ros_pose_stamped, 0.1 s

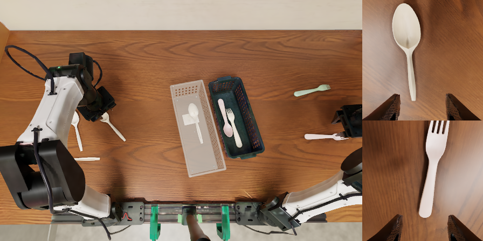R 274 -508 88, 0 2 -100, -100 -8 0, 41. L 328 289 102, 3 -2 -100, 66 -75 4, 42. Camera 64 32 786, 33 0 -95, 0 -100 0
right_pose: {position: {x: 0.2738, y: -0.5079, z: 0.0885}, orientation: {x: -0.736, y: 0.677, z: 0.008, w: 0.010}}
right_gripper: {position: 0.0409}
left_pose: {position: {x: 0.3283, y: 0.2888, z: 0.1020}, orientation: {x: 0.935, y: 0.355, z: 0.012, w: 0.015}}
left_gripper: {position: 0.0419}

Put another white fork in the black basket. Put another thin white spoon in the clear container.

right_pose: {position: {x: 0.2669, y: -0.5241, z: 0.0837}, orientation: {x: -0.714, y: 0.700, z: 0.008, w: -0.002}}
right_gripper: {position: 0.0416}
left_pose: {position: {x: 0.3199, y: 0.3035, z: 0.0828}, orientation: {x: 0.932, y: 0.363, z: -0.011, w: 0.002}}
left_gripper: {position: 0.0425}
